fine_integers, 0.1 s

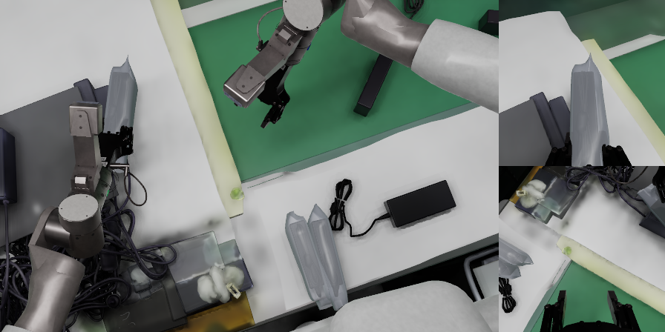R 461 11 214, -25 44 -86, 87 50 0, 54. L 535 256 156, 73 -33 -60, -40 -92 2, 32. Camera 141 131 1255, 21 -7 -97, -33 -94 0
46117,1111,21404,-13357,-23031,-3623,5360,53504,25572,15590,25898,-5288,12966,3200

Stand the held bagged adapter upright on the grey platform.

46120,1117,21413,-13375,-23039,-3614,5418,55893,37649,14853,27882,-878,13803,0
